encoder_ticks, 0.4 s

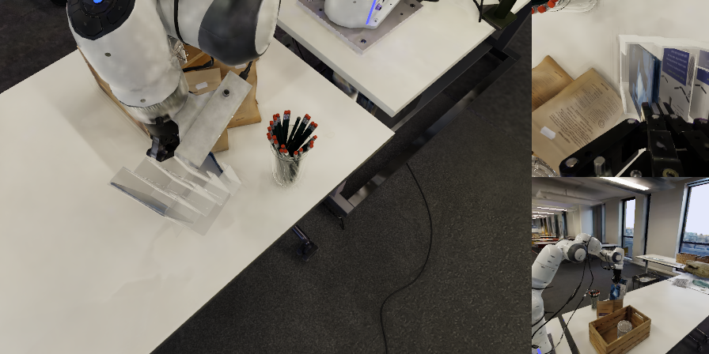R joints 4 31 14 -85 -9 107 92, 640 164 223, -15 -7 -99, 94 31 -16, 1. Camera 789 527 827, -31 -34 -89, -74 67 1
2094,2402,2205,1078,1950,3261,3095,1

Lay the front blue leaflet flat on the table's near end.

2096,2400,2210,1198,1965,3131,3081,0
